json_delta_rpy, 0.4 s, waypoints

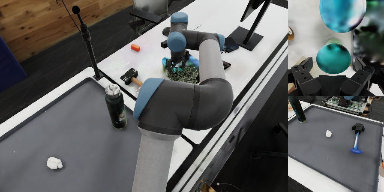R 494 -643 78, -17 4 -99, -21 -98 0, 85. Camera 153 2 812, 39 -44 -81, -74 -67 0

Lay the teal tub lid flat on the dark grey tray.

{"arm": {"position": {"x": -2.2, "y": 0.7, "z": -5.8}, "rotation": {"roll": 0.2, "pitch": 0.0, "yaw": 0.0}}}
